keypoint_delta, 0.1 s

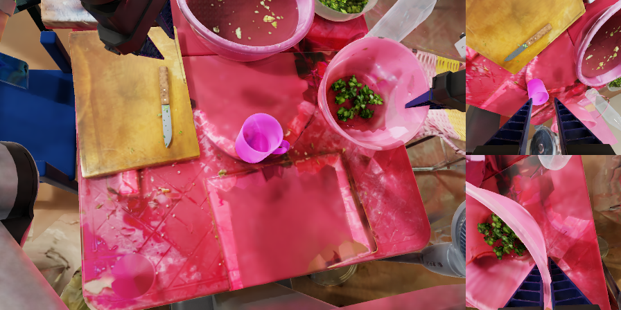R 509 544 296, -27 94 22, 95 29 -6, 10. L -32 432 303, 32 94 12, 40 -25 88, 36. Camera 705, 18 95 27, 98 -18 0

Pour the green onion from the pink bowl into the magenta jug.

R488495499510502507491496509 L500500500498501496502499504
